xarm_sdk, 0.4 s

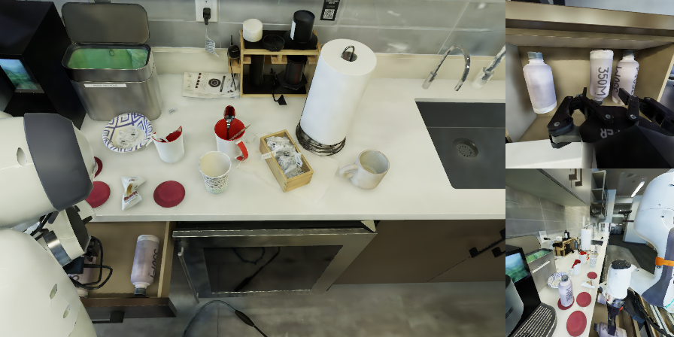R 317 242 130, -4 10 -99, -5 99 10, 77. Camera 13 -203 1047, 56 -3 -82, 2 -100 5
arm.set_servo_cartesian([317.2, 241.8, 130.1, 174.1, -1.8, -176.8])
arm.set_gripper_position(736)

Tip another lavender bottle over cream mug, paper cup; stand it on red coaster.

arm.set_servo_cartesian([314.0, 251.9, 54.2, 173.9, -2.0, -176.6])
arm.set_gripper_position(735)
